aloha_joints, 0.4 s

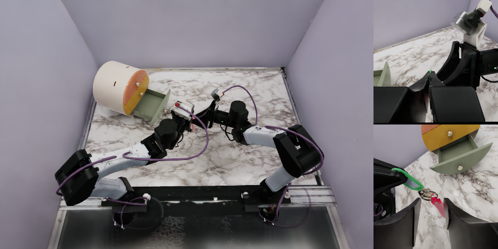R joints 29 92 38 49 -39 22, 306 -2 181, 37 93 -7, 83 -36 -43, 43. L joints -56 73 38 34 -25 0, 292 19 251, 87 -49 -2, -49 -87 -1, 2. Camera -173 44 954, 50 -1 -87, -2 -100 0
[-0.970, 1.281, 0.663, 0.600, -0.443, 0.008, 0.03, 0.505, 1.609, 0.670, 0.852, -0.687, 0.384, 0.49]

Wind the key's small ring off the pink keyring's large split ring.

[-0.970, 1.281, 0.663, 0.600, -0.443, 0.008, 0.00, 0.515, 1.612, 0.698, 0.851, -0.677, 0.384, 0.50]
